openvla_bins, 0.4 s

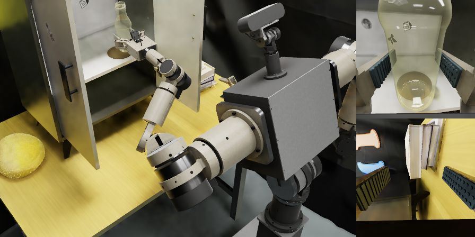R 186 -136 1900, -65 -35 68, 12 83 54, 76. L -207 -320 1647, -56 -49 67, 83 -40 40, 60. Base. Camera 1248, 0 -76 -65

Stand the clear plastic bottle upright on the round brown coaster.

128 128 128 128 128 128 255 112 115 147 136 125 145 180 128 128 128
